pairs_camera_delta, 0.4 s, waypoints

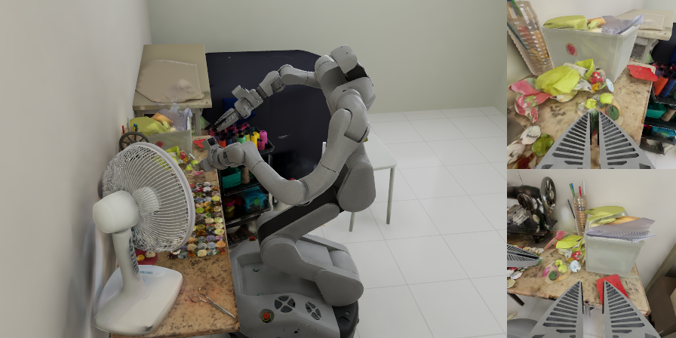R -162 -203 2254, -78 61 12, -30 -54 79, 35. L -244 -16 2109, -52 12 85, 77 -36 53, 12. Base. Camera 1238, 0 -83 -56

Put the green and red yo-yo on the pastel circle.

R: position x=+0 y=+0 z=+0 grip=+1 | L: position x=-9 y=+2 z=+31 rotation rx=+0.5 ry=+1.5 rz=+1.2 grip=-5 | base forward=+0 left=+0 turn_left=+0.0
